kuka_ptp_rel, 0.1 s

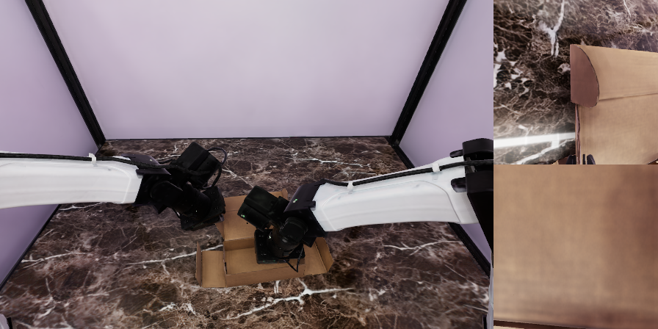R joints 64 115 76 -36 11 52, 240 -52 16, 29 13 -95, 11 -99 -10, 0. L joints -47 104 71 -27 0 -59, 300 75 76, 33 -36 -87, 14 -90 42, 4. Camera -87 1 580, 76 0 -65, 0 -100 -1

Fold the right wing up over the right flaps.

R: PTP_REL {A1 0.04, A2 0.12, A3 0.21, A4 -0.25, A5 0.10, A6 0.02}
L: GRIP(16.2)
